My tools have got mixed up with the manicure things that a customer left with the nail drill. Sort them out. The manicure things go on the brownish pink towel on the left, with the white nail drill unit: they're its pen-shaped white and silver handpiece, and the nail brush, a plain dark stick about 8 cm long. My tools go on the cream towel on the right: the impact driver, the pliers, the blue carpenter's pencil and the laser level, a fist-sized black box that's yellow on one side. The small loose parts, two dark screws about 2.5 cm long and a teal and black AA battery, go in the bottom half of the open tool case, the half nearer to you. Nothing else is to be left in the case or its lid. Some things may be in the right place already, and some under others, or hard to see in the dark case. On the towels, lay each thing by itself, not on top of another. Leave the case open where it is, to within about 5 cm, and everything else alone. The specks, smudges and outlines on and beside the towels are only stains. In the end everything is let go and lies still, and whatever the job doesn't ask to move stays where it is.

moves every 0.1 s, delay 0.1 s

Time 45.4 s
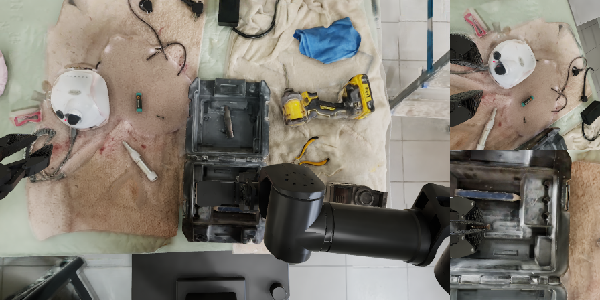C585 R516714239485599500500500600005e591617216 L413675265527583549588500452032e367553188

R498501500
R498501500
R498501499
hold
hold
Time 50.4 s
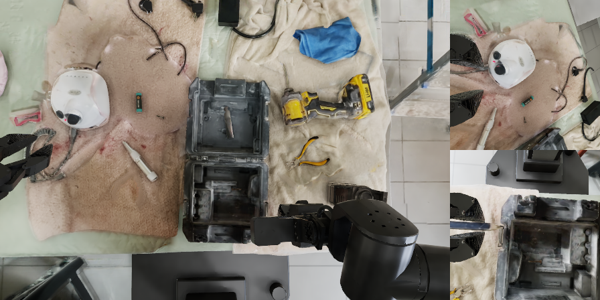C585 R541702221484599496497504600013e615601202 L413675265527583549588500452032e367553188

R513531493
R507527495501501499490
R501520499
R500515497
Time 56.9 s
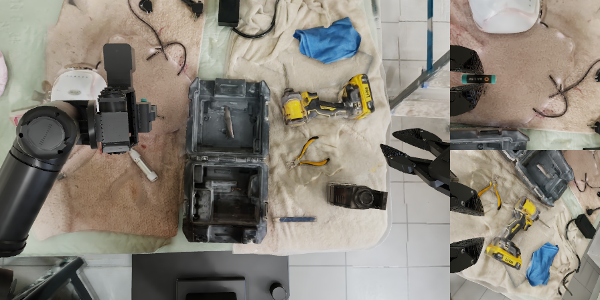C585 R591673266464582543577500564032e630559177 L461697284499596530600501500013e414629205

L552499447500507499490
L553500447500508499490
L554501447499508499490
L552501448499507499490
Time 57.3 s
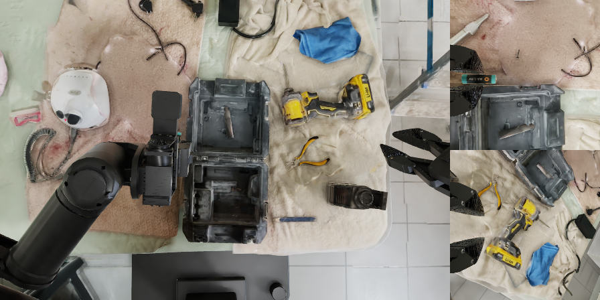C585 R591673266464582543577500564032e630559177 L481696264502595530600501490014e420635194

L552502447500507499490
L552504447500507499490e517507484
L549509450499507499490e516505489
L544514454499507500490
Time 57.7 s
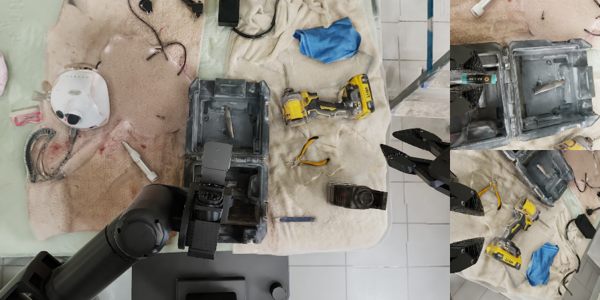C585 R591673266464582543577500564032e630559177 L501697244505595530598500482014e428639186

L535523463499505500490
L527530470499504500490
L512532483
L505530490
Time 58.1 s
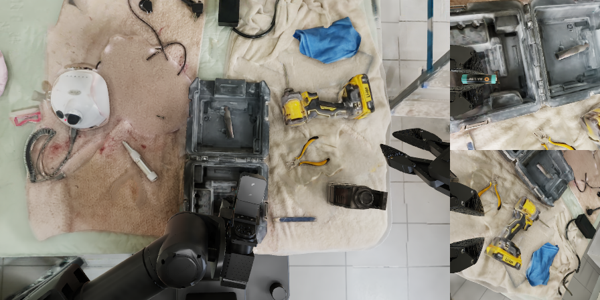C585 R591673266464582543577500564032e630559177 L514706231508595529597500476014e434640182

L499523497
L499517498
L500509499e498499506
L500503500e498499506
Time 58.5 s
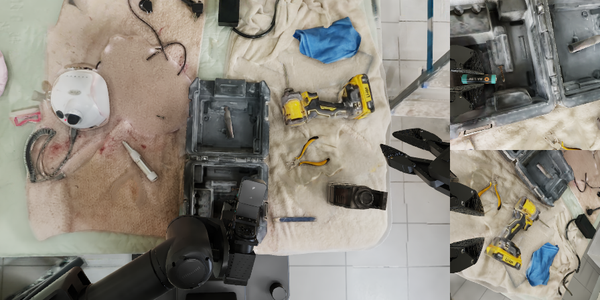C585 R591673266464582543577500564032e630559177 L515714230508595529597499475014e434640181

L498501501
L498502501
L498501501
L499501500
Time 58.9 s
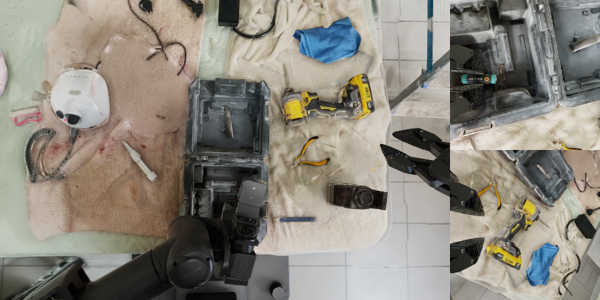C585 R591673266464582543577500564032e630559177 L515715230508595529597500475014e434640183

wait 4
L500500501500501500514
L500500501500501500511
L500485500500500500509
L500471500501499500500
L501461524505494498500
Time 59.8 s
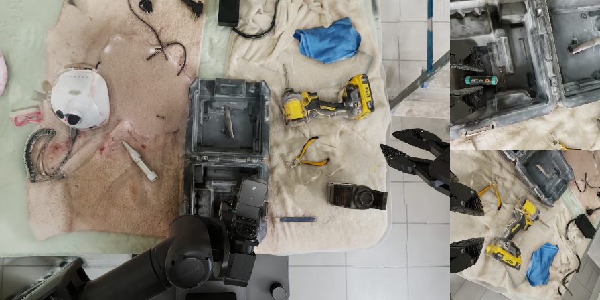C585 R591673266464582543577500564032e630559177 L514711230506595529597501475023e434640183

L498459544509489497500
L497469564512485497513
L496481573514483498513
L494493574513484499510
